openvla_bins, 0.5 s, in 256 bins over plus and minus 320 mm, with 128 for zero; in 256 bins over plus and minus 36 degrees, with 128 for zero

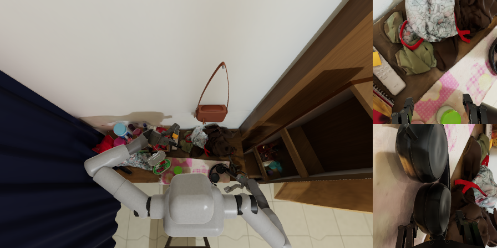R 287 351 1236, -62 -28 73, -44 -65 -62, 55. L -64 145 1133, 50 24 83, 72 42 -55, 71. Camera 1323, -2 -37 -93

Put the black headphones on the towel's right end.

131 131 127 107 153 118 231 128 128 128 128 128 128 255
